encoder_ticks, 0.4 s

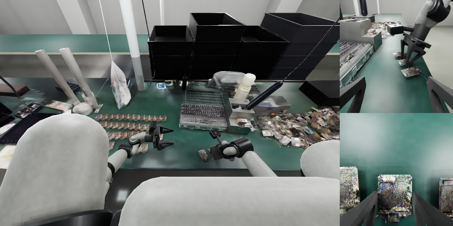R joints 21 34 -10 -125 16 65 -1, 407 -186 25, 39 12 -91, 33 -94 2, 41. L joints -4 28 -24 -66 29 -36 -81, 442 55 123, 0 -100 0, -100 0 0, 75. Torso joints 709. Base. Camera 66 61 694, 69 0 -72, 0 -100 0
2285,2433,1933,626,2235,2792,2038,41,2003,2363,1775,1302,2380,1635,1124,75,709,0,0,2048

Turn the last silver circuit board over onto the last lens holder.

2283,2432,1933,626,2235,2792,2038,55,2003,2363,1775,1302,2380,1635,1124,76,709,0,0,2048
